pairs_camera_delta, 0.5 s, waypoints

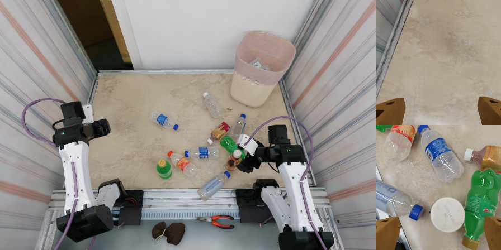R 216 124 842, -56 14 82, 46 -77 44, 73. L -373 16 828, -17 -6 98, 95 -27 15, 63. Camera 962, -1 -49 -87

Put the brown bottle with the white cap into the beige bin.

R: position x=-6 y=-6 z=+16 rotation rx=+2.0 ry=+1.8 rz=+1.5 grip=-17 | L: position x=+0 y=+0 z=+0 rotation rx=-0.1 ry=+0.0 rz=+0.1 grip=+1
